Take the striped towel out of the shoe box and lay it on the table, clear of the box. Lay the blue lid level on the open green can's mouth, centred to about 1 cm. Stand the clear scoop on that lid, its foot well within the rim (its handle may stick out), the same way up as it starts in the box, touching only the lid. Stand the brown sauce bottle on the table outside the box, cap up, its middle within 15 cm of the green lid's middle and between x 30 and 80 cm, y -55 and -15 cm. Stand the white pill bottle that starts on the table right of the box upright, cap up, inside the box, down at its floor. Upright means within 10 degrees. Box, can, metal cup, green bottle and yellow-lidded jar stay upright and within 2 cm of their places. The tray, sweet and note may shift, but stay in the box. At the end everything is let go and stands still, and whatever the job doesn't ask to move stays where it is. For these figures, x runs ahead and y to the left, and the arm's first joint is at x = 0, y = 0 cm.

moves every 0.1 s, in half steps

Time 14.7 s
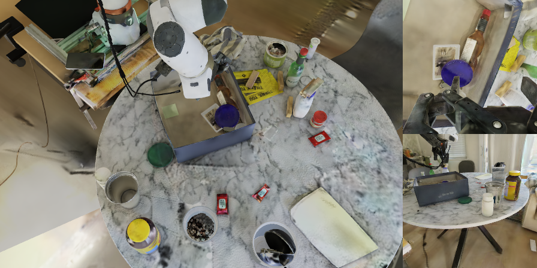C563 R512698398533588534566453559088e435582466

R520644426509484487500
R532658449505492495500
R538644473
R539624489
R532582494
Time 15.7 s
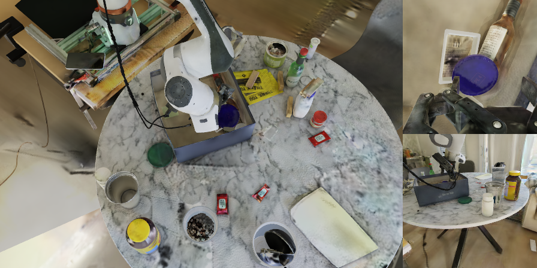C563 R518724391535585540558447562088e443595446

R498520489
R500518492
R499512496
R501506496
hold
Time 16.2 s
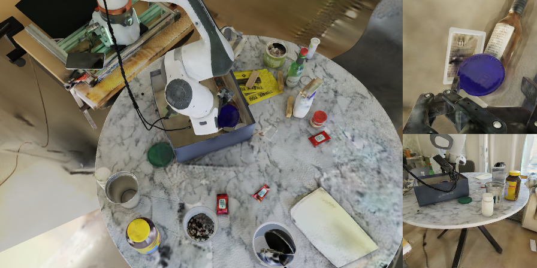C563 R518727390535585539559447561088e444596445

hold
hold
R496498501
R496498501
R495498503
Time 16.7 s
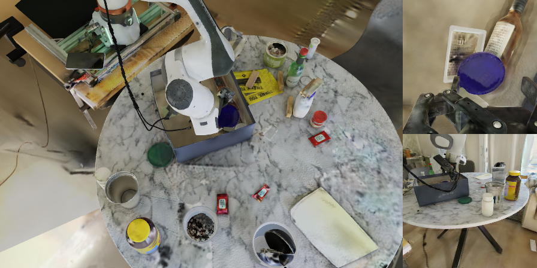C563 R518727390535585539559448562088e444596445

R497498504
R497498504
R497498504
R495498503
R496498501
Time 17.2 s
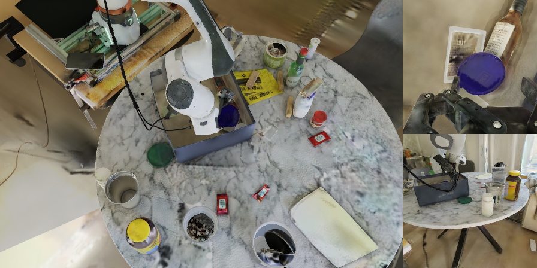C563 R518727390535585539559448561088e445597445

R496512509502498511500
R497528518504496521500
R499540526505496529500
R505548529506496532500
R507540518504498521500
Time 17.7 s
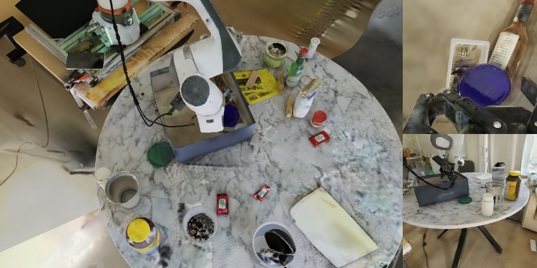C563 R517730393523589539565456562088e447597445

R505526507504498511500
R503514496
R500508492
R499504494
R502504498
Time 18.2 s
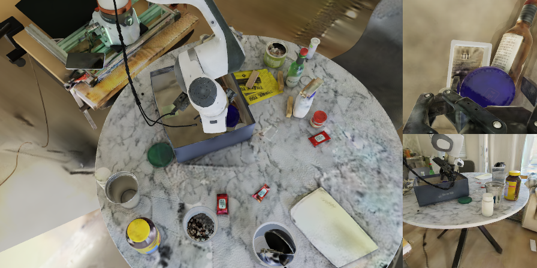C563 R517733394519590540566458562088e450599444

R502504498
R502504498
hold
hold
hold
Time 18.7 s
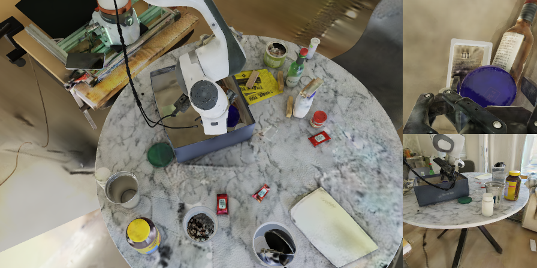C563 R518734394518589541566458562088e450600443

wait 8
R501504506
R502510509
R504512511
R504518511
R504522513
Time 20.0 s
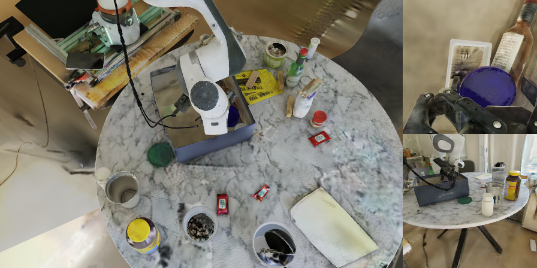C563 R518734395518589542566457562088e450600443

R504524511
R502522509
R503518505
R502514502
R504510501
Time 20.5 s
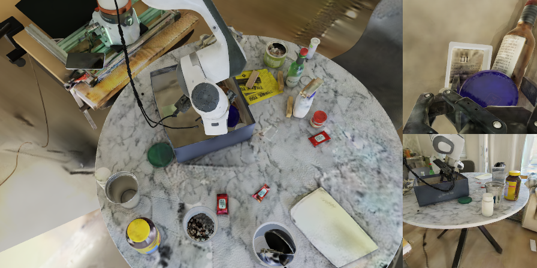C563 R518736396518589543566457561088e451601442

R504510501
R504510501
R502510500
R502508502
R502504502
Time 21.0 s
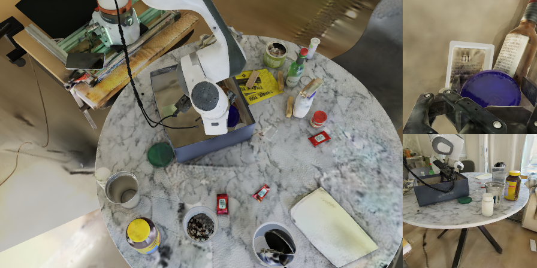C563 R518737396518589541566458562088e451601442

hold
hold
hold
hold
R502498500500500500460
R502498500500502500460
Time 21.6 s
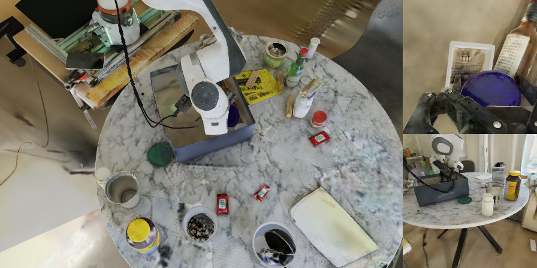C563 R518737396518589541566458562082e451601443

R502498500500502500460
R498500500500502500460
R492496511500502500460
R488492522500500502460
R484488530
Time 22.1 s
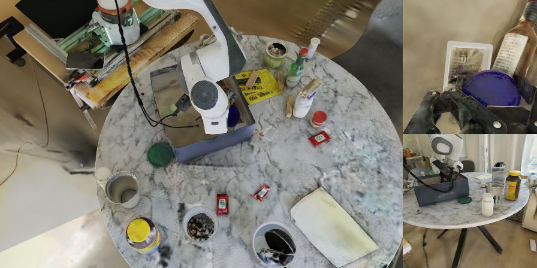C563 R518737396519589541566458562079e451601443

R481486535
R481482533
R483478527
R477452512
R473428501
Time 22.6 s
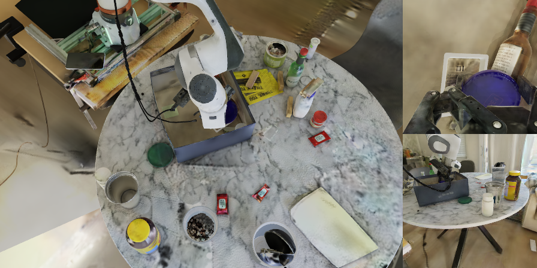C563 R516735400518590541566458562079e449597446

R466394498498500502490
R457370500495500503490
R453346513488500508490
R448332527481502513490
R471342566476502518490
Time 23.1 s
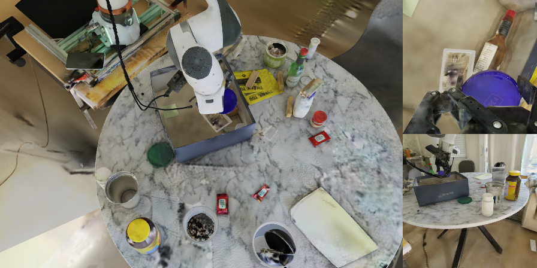C563 R514713398518592535566462565079e443588458

R495358599472502521490
R533406635473502521490
R560448652476502520490
R577484651476504518490
R583506642479504516490
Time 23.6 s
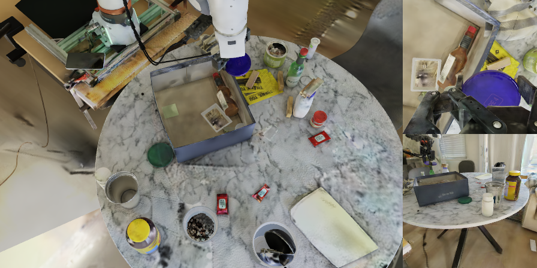C563 R526698423510597522568477569079e437579478

R587512633479504514490
R590510627479506512490
R594508624478506510490
R601508623480506510490
R606516618480504510490
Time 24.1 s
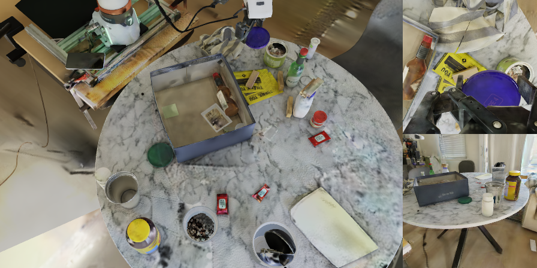C563 R543700451504599510570490571079e441580483

R613522613482504511490
R611554580484504509490
R606584551488506508490
R592610518491506506490
R584626496495506505490
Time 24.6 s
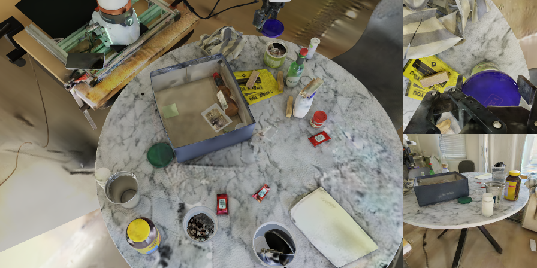C563 R558710468500600502570499572079e454586479

R572620485495506503490
R563608481498506502490
R546568482
R534534484
R525508484494504501490
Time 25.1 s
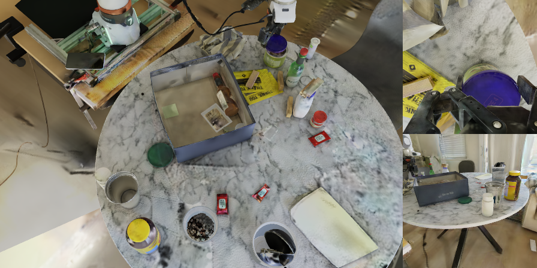C563 R565727468499600503570498571078e467595472

R519494485494502501490
R517492487494502501490
R510496490495502503490
R502500492
R499504496
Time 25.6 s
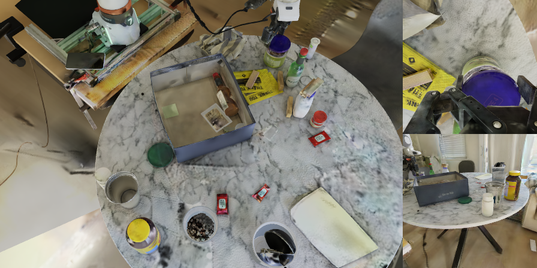C563 R567726466500600500571500570078e468595472

R498504498
R498504500
hold
hold
hold
